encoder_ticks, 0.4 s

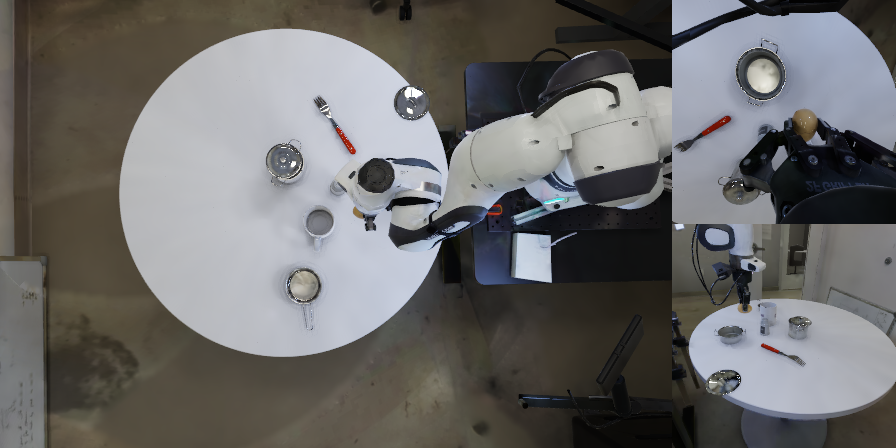R joints 17 18 -6 -141 18 158 -8, 470 89 107, -1 9 -100, -3 100 9, 44. Camera 548 218 1430, 0 -7 -100, -100 2 0
2241,2250,1976,442,2255,3851,1962,44

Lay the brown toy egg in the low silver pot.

2255,2165,1913,311,2179,3901,1984,3
